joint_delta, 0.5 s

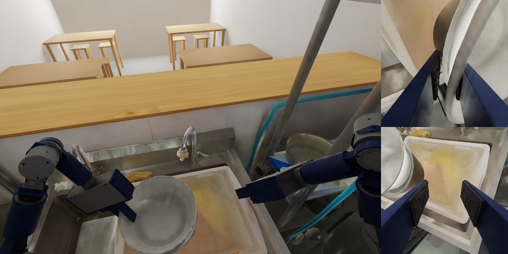R joints -58 74 72 -136 53 120 31, 397 -145 553, 30 44 -85, 50 -83 -25, 45. L joints -105 -85 119 -131 -47 124 -64, 357 206 461, -11 -43 -90, 9 -90 42, 13. Torso joints 646. Base. Camera 114 -2 1032, 76 4 -65, 3 -100 -2

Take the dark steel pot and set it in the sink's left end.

R554404522610634433158498 L617623199383344553553487 B500500500
